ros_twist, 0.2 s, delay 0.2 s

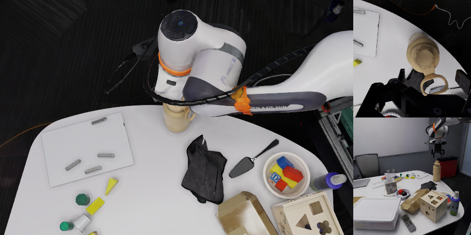R 557 -393 292, 0 0 -100, -99 -10 0, 87. Camera 685 -73 1189, -10 -27 -96, -93 36 0

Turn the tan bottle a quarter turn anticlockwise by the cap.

finished: true
